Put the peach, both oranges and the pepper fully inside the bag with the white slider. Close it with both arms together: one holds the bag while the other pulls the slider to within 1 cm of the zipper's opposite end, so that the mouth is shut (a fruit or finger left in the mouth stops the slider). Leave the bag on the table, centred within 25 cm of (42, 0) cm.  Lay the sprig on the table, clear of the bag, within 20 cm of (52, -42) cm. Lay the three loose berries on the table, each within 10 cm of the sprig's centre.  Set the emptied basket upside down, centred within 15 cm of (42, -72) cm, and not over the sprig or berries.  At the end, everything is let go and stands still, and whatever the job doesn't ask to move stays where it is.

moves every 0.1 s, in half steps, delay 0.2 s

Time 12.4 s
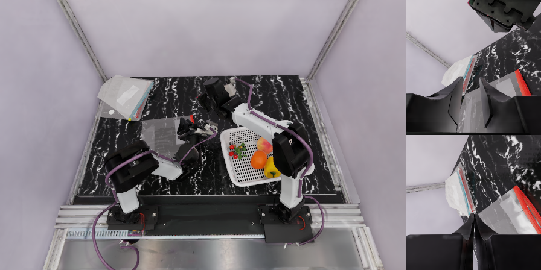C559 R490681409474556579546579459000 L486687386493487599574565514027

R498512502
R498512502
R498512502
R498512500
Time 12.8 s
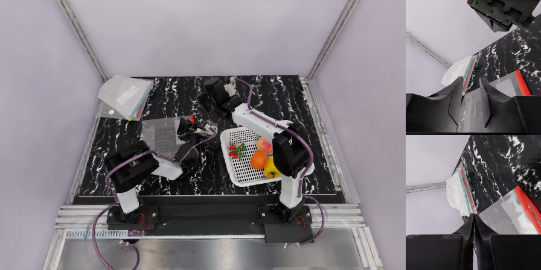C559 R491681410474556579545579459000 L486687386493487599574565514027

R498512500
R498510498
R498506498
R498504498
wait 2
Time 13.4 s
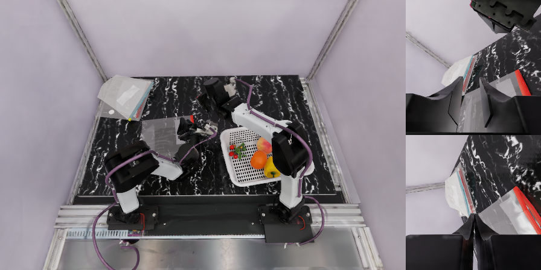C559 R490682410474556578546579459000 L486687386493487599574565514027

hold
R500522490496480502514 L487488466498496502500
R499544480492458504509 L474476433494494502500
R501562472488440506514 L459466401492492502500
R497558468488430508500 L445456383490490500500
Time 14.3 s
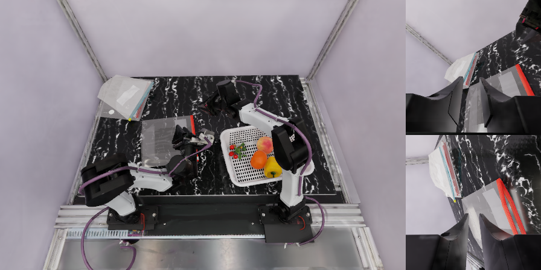C559 R494697406448563558557576468021 L483678370493488599578561513027

R481546447490412516514 L478520493494492512500
R481536449490412518509 L480516493494492510500
R481534447490416518512 L486512494496494506500
R482540444490422518507 L492506496
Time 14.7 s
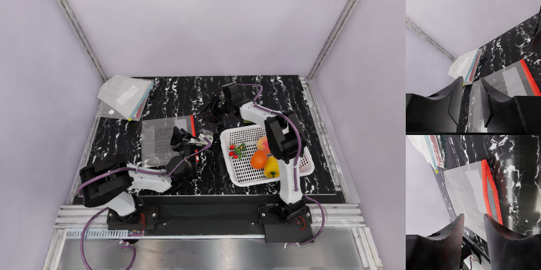C559 R495709401431564533562576482034 L481680369491489599575565514027

R477550447490442514506 L496504498
R473558453490460512500
R477530465492476508500
R477502477496484508500
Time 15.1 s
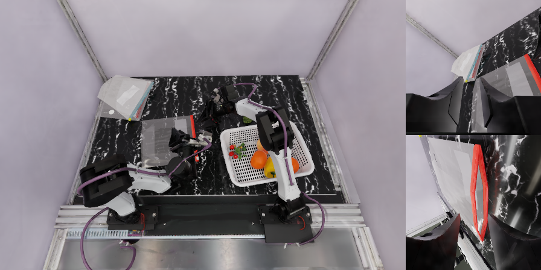C559 R494720396421561507561579498043 L479681369488491599573567515027

R480476489500488508500
R482472490502490508500
R482472490500492506500
R482474488498492506500
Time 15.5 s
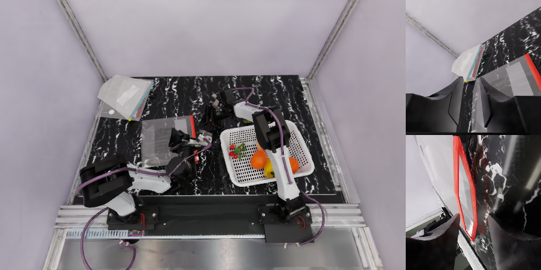C559 R494725394420560502560580500044 L479681369488491599573567515027

R484478488498494506500
R488484490498496504500
R498492492
R502496498
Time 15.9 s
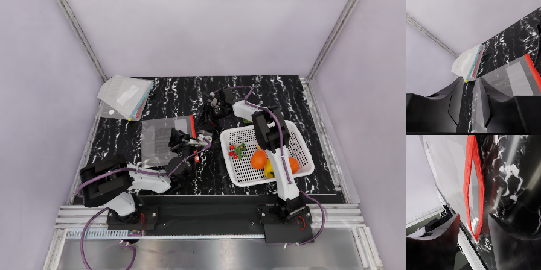C559 R491722393418558499558581502044 L479681369488491599573566515027

R504498502
R504498502
R502496502
hold
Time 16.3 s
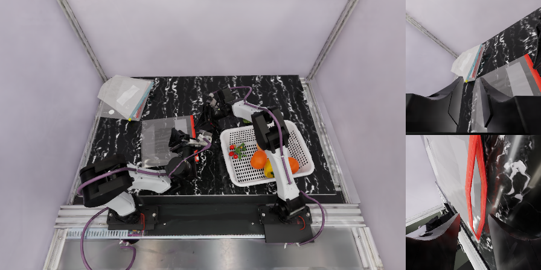C559 R491722392418558498558582501044 L479681369488491599573566515027

R482498500
R470496499502502500500
R460496501
R464498505
R466498511508502500500
R473502519508506500500
R474508519508506498500
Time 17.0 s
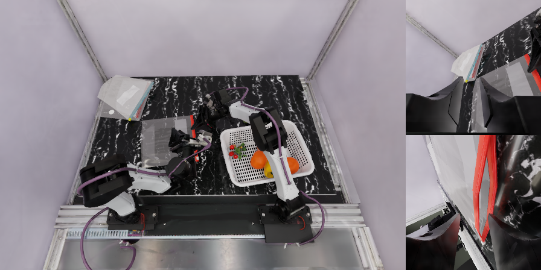C559 R486721390418557496557582501044 L479681369488491599573566515027

R477512521508506498500
R476514519508506496500
R474516517508506496500
R476518515506506496500
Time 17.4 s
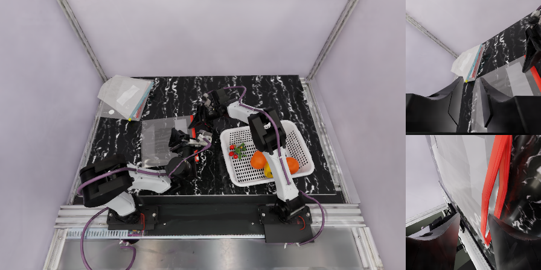C559 R484719391418557497557582502044 L479681369488491599573566515027

R482518516506506496500
R488518518506506498500
R493518520506506498500
R495518520506506498500
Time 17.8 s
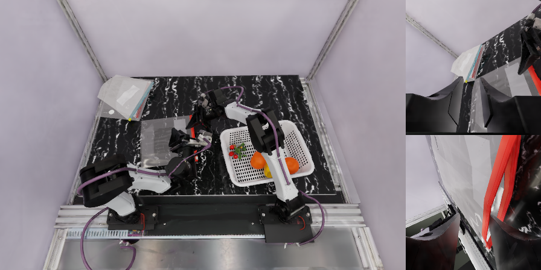C559 R481719390418557498557582503044 L479681369488491599573566515027

R494518518506506498500
R496518518504506496500
R496516514504504496500
R496510510
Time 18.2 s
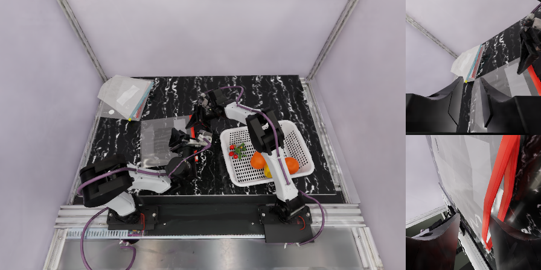C559 R481720391418557499557582503044 L479681369488491599573566515027

R498502506
hold
R498496500
hold
